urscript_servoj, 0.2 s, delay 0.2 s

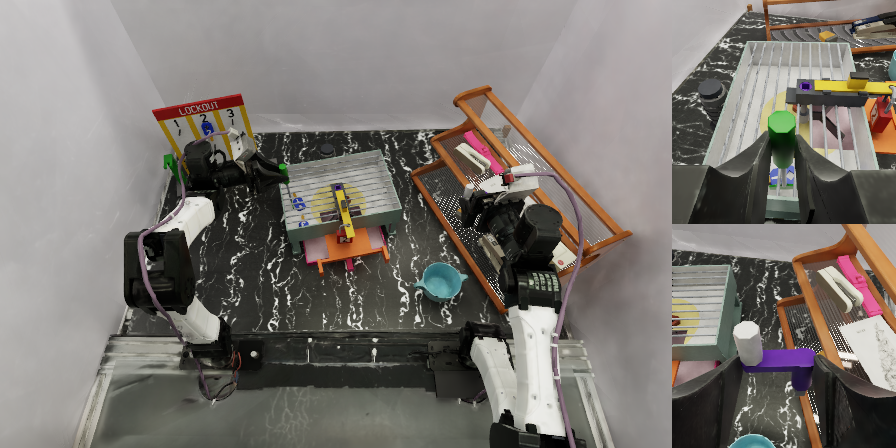R joints -6 36 46 -20 -17 -2, 269 -286 303, 97 18 -16, 18 -98 -1, 57. L joints 2 93 57 28 74 8, 392 154 238, 30 -95 -4, -95 -30 -2, 18. Camera -192 2 962, 51 2 -86, 1 -100 -2
servoj([-0.1121, 0.6246, 0.8053, -0.3449, -0.2889, -0.0277]) # right
rq_move(97) # right
servoj([0.0301, 1.6186, 0.9985, 0.4858, 1.2945, 0.1354]) # left
rq_move(205) # left

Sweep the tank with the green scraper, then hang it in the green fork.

rq_move(210) # right
servoj([0.0312, 1.6302, 0.9746, 0.4906, 1.2954, 0.1394]) # left
rq_move(255) # left
